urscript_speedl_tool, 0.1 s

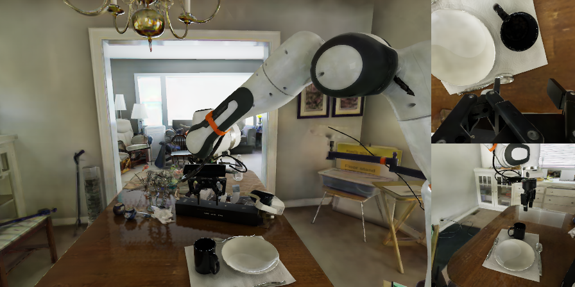R -31 372 795, 2 100 7, -99 1 13, 65. Camera 611, 0 18 98, 100 1 0

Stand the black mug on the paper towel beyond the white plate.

speedl(in_tool([-0.012, -0.115, -0.178, -0.04, 0.25, -0.71]), a=5)
rq_move(16)
